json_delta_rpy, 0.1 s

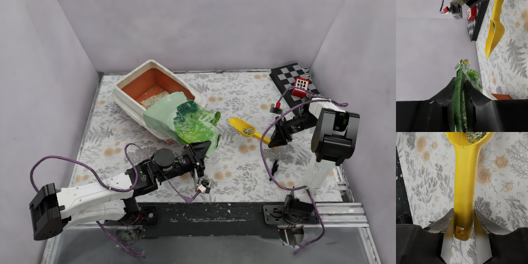R 279 -259 80, -4 82 -57, 81 -31 -51, 25. L 180 7 246, 41 -90 -17, -17 10 -98, 9. Camera -188 26 957, 51 2 -86, 0 -100 -2

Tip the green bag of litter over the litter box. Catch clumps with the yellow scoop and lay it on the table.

{"right": {"grip": 0.00}, "left": {"position": {"x": 1.8, "y": 2.2, "z": 7.8}, "rotation": {"roll": -1.0, "pitch": -0.6, "yaw": 0.7}, "grip": 0.00}}
